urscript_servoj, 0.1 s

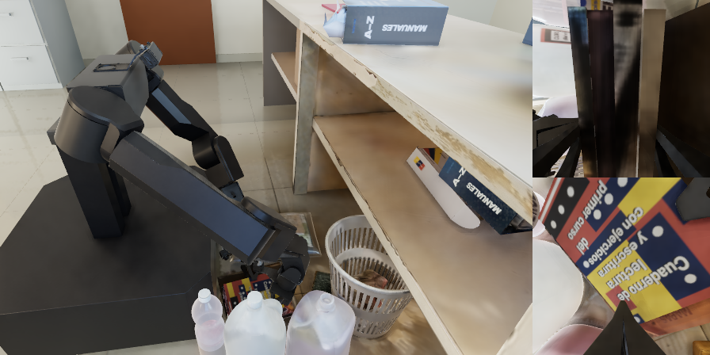R joints -58 26 113 -58 38 47 -39, 366 -243 -294, -34 7 -94, 48 87 -11, 0. L joints 34 1 -108 33 -39 29 28, 310 -146 -309, -4 -92 -38, -8 38 -92, 63. Camera 252 -850 573, 12 82 -56, 99 -14 0
servoj([-1.0100, 0.4512, 1.9788, -1.0043, 0.6707, 0.8189, -0.6888]) # right
rq_move(255) # right
servoj([0.6004, 0.0116, -1.8774, 0.5723, -0.6741, 0.5127, 0.4891]) # left
rq_move(94) # left

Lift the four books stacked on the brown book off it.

servoj([-0.9892, 0.4212, 1.9924, -0.9610, 0.6857, 0.8082, -0.6954]) # right
servoj([0.6108, 0.0081, -1.8857, 0.5785, -0.6858, 0.5056, 0.4799]) # left
rq_move(195) # left
